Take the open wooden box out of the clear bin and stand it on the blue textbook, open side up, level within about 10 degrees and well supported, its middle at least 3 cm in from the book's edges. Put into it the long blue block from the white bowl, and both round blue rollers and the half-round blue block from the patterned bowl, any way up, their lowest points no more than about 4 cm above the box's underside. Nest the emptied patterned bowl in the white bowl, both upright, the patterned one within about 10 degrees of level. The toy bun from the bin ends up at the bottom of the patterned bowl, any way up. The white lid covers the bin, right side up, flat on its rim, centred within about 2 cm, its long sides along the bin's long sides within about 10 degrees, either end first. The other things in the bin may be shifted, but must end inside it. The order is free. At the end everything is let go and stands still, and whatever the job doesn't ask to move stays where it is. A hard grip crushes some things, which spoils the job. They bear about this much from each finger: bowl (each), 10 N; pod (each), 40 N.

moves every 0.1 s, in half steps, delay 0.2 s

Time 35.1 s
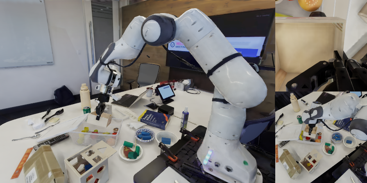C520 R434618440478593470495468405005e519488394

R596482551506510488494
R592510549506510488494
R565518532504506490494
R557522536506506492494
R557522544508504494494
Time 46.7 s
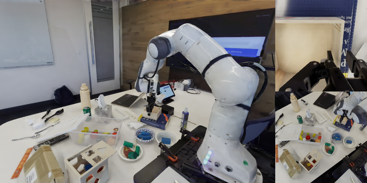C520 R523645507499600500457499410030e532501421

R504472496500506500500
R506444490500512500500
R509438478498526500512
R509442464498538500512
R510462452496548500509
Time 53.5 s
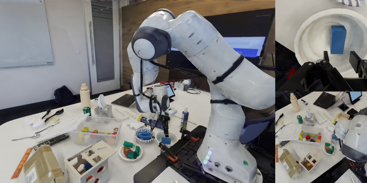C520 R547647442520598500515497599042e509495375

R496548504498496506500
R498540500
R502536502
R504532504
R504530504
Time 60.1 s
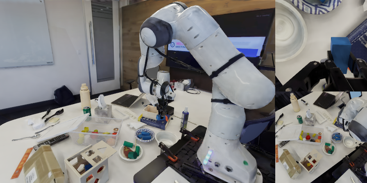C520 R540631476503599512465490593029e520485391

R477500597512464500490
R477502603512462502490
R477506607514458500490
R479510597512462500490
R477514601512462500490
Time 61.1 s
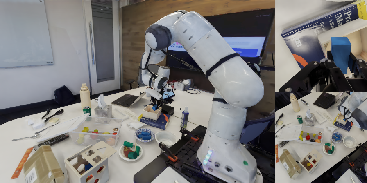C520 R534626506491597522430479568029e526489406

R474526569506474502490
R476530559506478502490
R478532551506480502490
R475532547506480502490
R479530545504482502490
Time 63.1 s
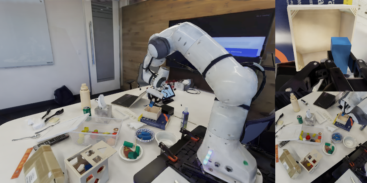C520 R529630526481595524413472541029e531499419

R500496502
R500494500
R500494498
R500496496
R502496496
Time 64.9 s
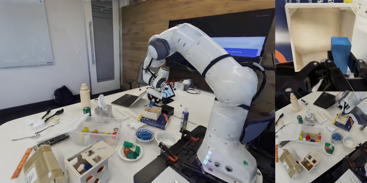C520 R529630527480595524413472541029e531500420

hold
R496522500
R496544502
R494562508
R499572518
R503562524
R503558532
R501554534
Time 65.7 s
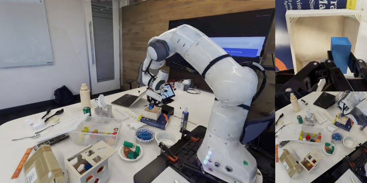C520 R527636525480595523413472542029e530502420

R499550532
R499542530
R499540528
R499538526
R499538526
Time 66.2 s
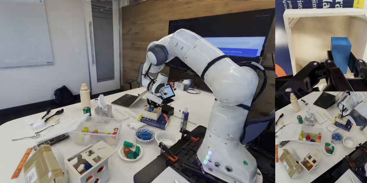C520 R528642526481595523413473542029e530507423

R501540524
R501542524
R501536522
R501530522
R501526522
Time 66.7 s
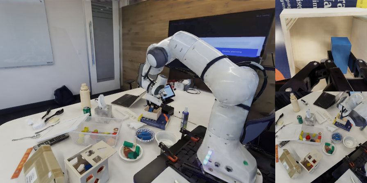C520 R527645527481595523413472542029e530510424

R501522522
R501520520
R503518518
R500514512
R500508508
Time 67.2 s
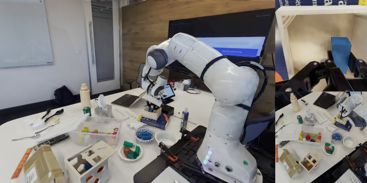C520 R527647528481595524413472541029e531512425

R498502502
hold
R498496496
R500496496
R500498496
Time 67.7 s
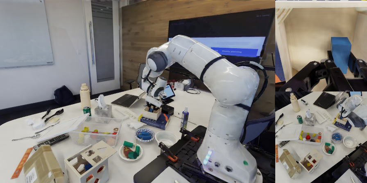C520 R527649530481595524413472541029e531515426

R500498496
R500498496
R500498496
R500498496
R500498496
R500498496
R500498496
R500496496
R500498496
R500498496
R500498496
R500498496
R500498496
R500498496500500498514
R500498496500500498507
R502498498500500500507
R502496500
R504496502
R502498502
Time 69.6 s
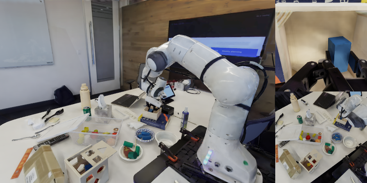C520 R527649529481595524413472541035e530514425

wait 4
R506478496
R512456492
R515418482
R517386473
R504392452498484496500
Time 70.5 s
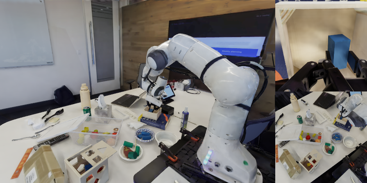C520 R528646530481595525414472542035e531512425

R492412432496470492500
R481450413494458488500
R481482405493450484500
R483502404493446482500
R485510410495444482500
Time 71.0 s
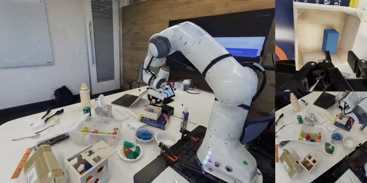C520 R529630523481595524408474530035e531498418

R483512416497444482500
R483508420499444482500
R484506424501444482500
R482504427501444482500
R482504427501444482500
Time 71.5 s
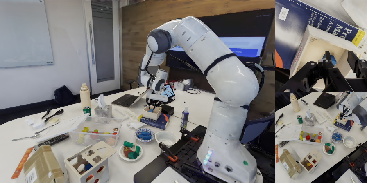C520 R526633508484597516401484498035e529493413

R484504428501444482500
R484504428503444484500
R486504430503444484500
R486504430503444484500
R486502432503444482500
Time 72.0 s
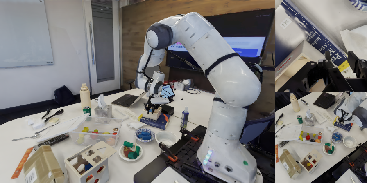C520 R522636493489599512407494464035e527489408

R484502434503444482500
R484502434503444482500
R484504434503444484500
R484504434503444484500
R491500458502462488500
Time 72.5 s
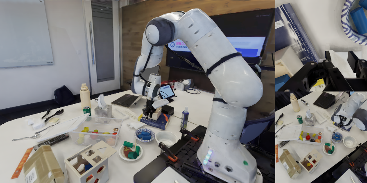C520 R519638480495599510425503434035e526487403

R491498464502464488500
R491498470504466490500
R491498470504466490500
R493496480504476492500
R493496484504480494500
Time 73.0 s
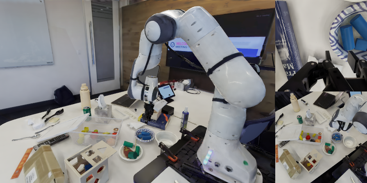C520 R517640469500600509445508417035e524485398

R494496488504482494500
R494496490502482496500
R494496490502484496500
R492496490502484496500
R492496492504484496500
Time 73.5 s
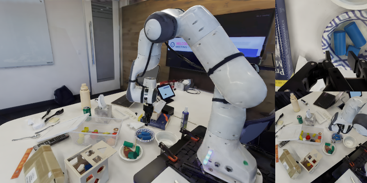C520 R516641464503600509457510410035e523485396

R492496492504484496500
R494494498504490496500
R494494502504494498500
R496492508
R496492510
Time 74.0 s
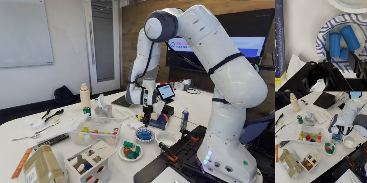C520 R515642461504599510465511407035e523484395

R496492512
R496494512
R496494510
R498496508
R498498506
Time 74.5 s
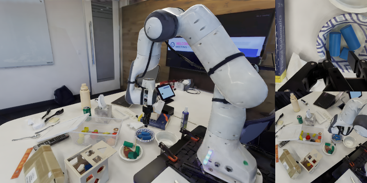C520 R515641461504599511466512407035e523484395

R500500504
hold
hold
hold
hold
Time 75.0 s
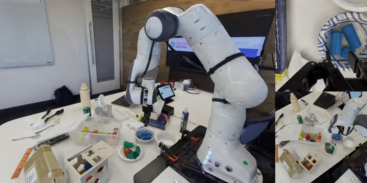C520 R515640462504599512466512407035e523484395

hold
R498528498
R496554496498498498500
R494572498
R494584504
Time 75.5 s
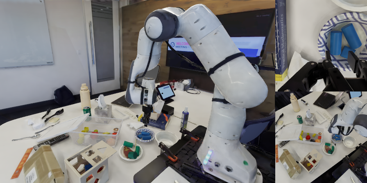C520 R514641462504599511465512407035e523485395

R496582510
R496578512
R496558512
R496552512
R496546512
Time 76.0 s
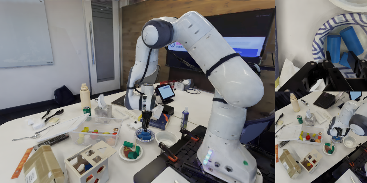C520 R514651461505599510465511407035e521491400

R496544510
R498538508
R498536506
R498536506
R498538506
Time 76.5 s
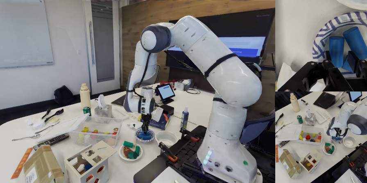C520 R514656462505599510465512407035e520496404

R498540506
R500538504
R500532504
R500528502
R500522502
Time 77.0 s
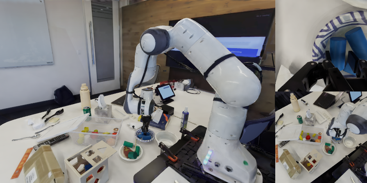C520 R514659462505599510465512407035e520498405

R498520502
R500520502
R500520500
R500518500
R500514502
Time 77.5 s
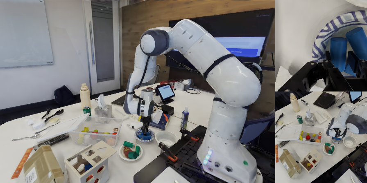C520 R514660463505599511466512407035e519499406

R500508502
hold
hold
R498496500
R500496498
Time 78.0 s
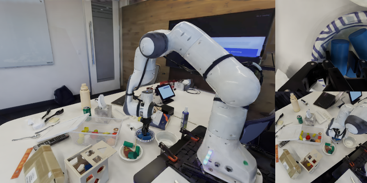C520 R514662463505599511466512407035e519502407

R500496498
R500496498
R500496498
R500496498
R500496498
R500496498
R500496498
R500496498
R500496498
R500496498
R500496498
R500496498
R502496498
R502498496500500500464
R504498496500500500464
R504500496500500500467
R502500498500500500471
R500500500500500500471
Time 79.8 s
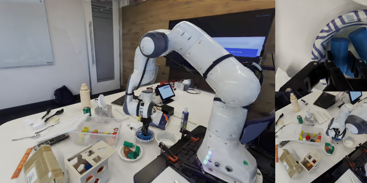C520 R514662463505599511466512407029e519501407

R500500502500500502471
hold
hold
hold
hold
hold
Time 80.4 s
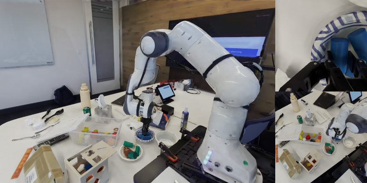C520 R514662463504599511466512407029e520501408

hold
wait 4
R500480500
R498460498
R500432500
R502410498
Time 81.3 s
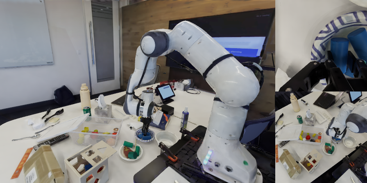C520 R514661463504599511466511407029e520500408

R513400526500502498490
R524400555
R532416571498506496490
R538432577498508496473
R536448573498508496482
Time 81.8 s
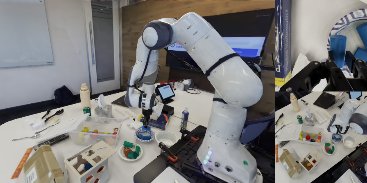C520 R515647470504599514467515407022e522491402

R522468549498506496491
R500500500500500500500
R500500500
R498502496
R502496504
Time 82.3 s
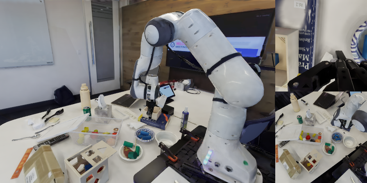C520 R522639481505599515465515408000e525487402

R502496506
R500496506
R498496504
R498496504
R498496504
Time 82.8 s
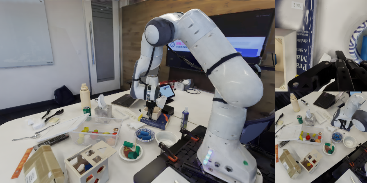C520 R522639480505599515465515408000e525487402

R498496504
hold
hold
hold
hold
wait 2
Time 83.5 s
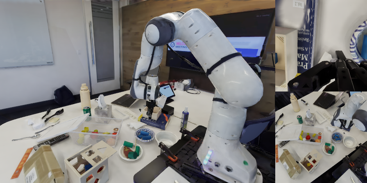C520 R522639481504599515466515407000e525487402

hold
hold
R487504470498502500536
R476506449498502500536
R474506445498502500533
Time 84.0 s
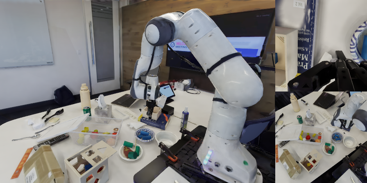C520 R522639481504599515466515407001e525487402

R474502439498502498523
R478500443498502498513
R480498447
R484498452
R489496460
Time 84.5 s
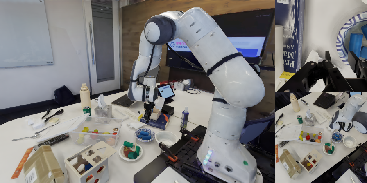C520 R517640473504599512468513406036e524486399

R493496466
R495496470
R495498472
R493498472500506500500
R493498472
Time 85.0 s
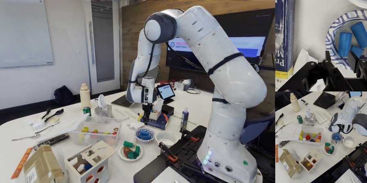C520 R515640467505599512469513406036e523485396

R495498476
R497498482
R500496486
R500496488
R500496490
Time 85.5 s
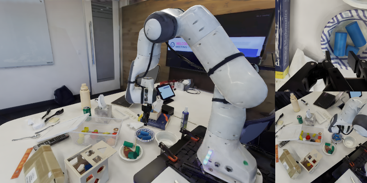C520 R514641465505599511469512406036e522485395

R500498490
R500498490
R502498494
hold
R504498502
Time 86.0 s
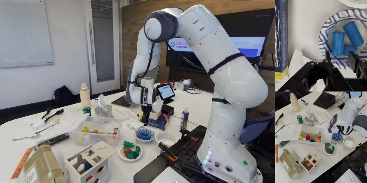C520 R513640463505599511467512407036e522484395

R502498504
R502498504
hold
hold
hold
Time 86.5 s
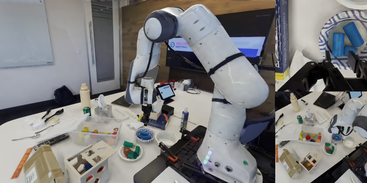C520 R514640463505599512466513407036e522485394

hold
R496528494
R494556490
R494574488498500502500
R498588496
R500586510
R501582520
R499574522
